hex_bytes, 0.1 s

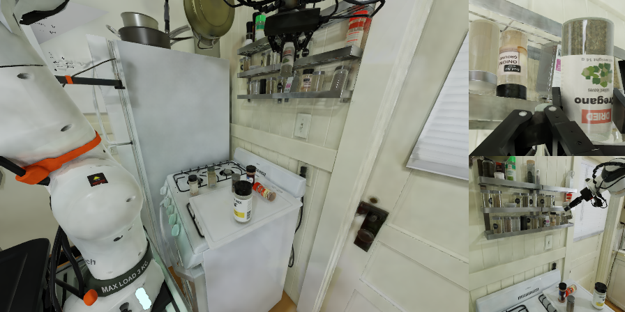R 199 -146 646, 28 63 72, -93 -1 37, 43. Camera 500, 0 36 93, 100 -1 0

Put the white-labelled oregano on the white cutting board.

8987F18587767E3797F59
